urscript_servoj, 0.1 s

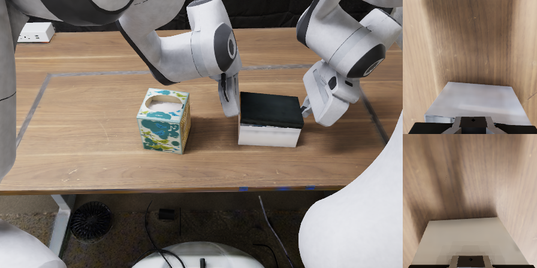R joints -4 22 -7 -133 43 136 95, 472 -294 87, -6 44 -89, -99 8 11, 0. L joints -26 31 -8 -115 -27 146 -52, 488 -111 102, -14 -30 -94, 99 -7 -13, 0. Camera -127 -16 695, 66 0 -76, -2 -100 -2
servoj([-0.0627, 0.3779, -0.1270, -2.3175, 0.7435, 2.3791, 1.6530]) # right
rq_move(255) # right
servoj([-0.4454, 0.5457, -0.1442, -2.0097, -0.4715, 2.5423, -0.9103]) # left
rq_move(255) # left

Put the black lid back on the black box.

servoj([-0.0428, 0.3504, -0.1007, -2.3680, 0.7853, 2.4610, 1.6248]) # right
servoj([-0.4112, 0.5448, -0.2011, -2.0582, -0.5601, 2.6540, -0.8101]) # left
